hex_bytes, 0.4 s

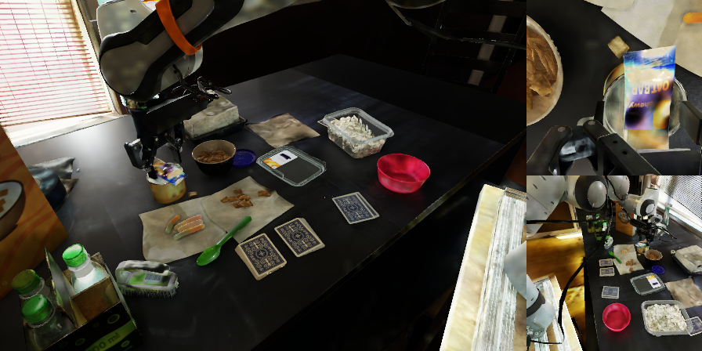R -243 410 581, 2 100 -1, -57 1 -82, 71. Camera 486, -2 60 80, 100 3 0

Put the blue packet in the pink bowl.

8028027F9800800800355
